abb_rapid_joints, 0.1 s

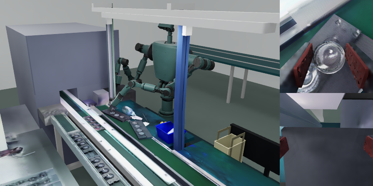R joints 112 -84 70 123 10 -126 -156, 323 -408 105, 28 1 -96, 3 -100 0, 86. L joints -105 -132 139 -53 27 58 -22, 493 -139 49, 48 -41 -77, -64 -77 0, 35. Camera 1325 1549 863, -52 -78 -34, -83 55 0
T_ROB_R: MoveAbsJ [112.4,-83.9,70.1,123.0,10.1,-126.4,-156.3], vmax, fine, tool0;
T_ROB_R: g_MoveTo 86.0;
T_ROB_L: MoveAbsJ [-105.4,-131.9,139.0,-53.0,26.6,58.3,-22.0], vmax, fine, tool0;
T_ROB_L: g_MoveTo 35.1;

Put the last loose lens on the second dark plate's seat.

T_ROB_L: MoveAbsJ [-108.5,-133.3,137.5,-45.6,27.3,53.7,-24.4], vmax, fine, tool0;
T_ROB_L: g_MoveTo 24.1;
